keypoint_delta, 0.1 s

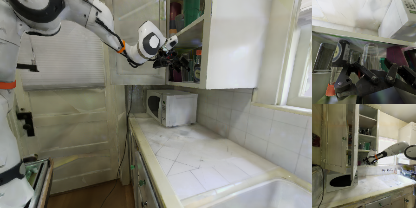R 175 -42 807, 70 62 36, -46 1 89, 89. Camera 390, 0 20 98, 100 0 0

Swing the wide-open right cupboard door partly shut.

R453496474502502496498502504
